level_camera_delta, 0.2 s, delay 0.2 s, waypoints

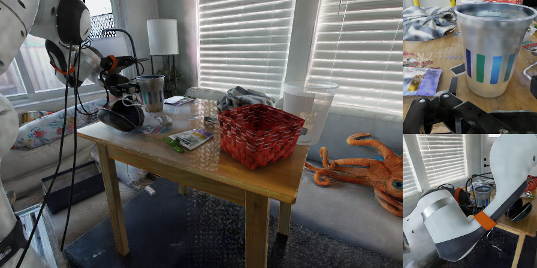R -226 176 799, 81 23 -54, -55 -1 -83, 88. Camera 226, -1 39 92, 100 2 0

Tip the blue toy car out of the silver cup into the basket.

R528506480500500500499
